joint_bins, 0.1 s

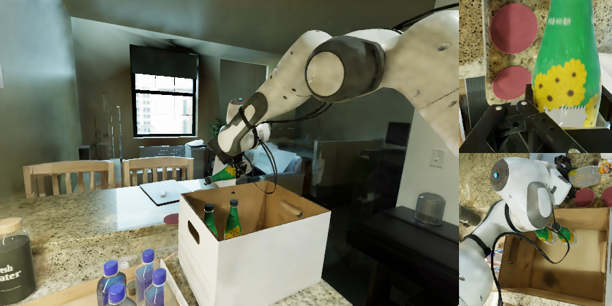R joints 23 39 -26 -91 1 153 94, 807 -5 281, 45 -22 -87, 89 11 44, 65. Camera -7 479 549, 86 -48 -19, -48 -87 4

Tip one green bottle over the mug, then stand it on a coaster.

128 128 128 128 129 128 127 71
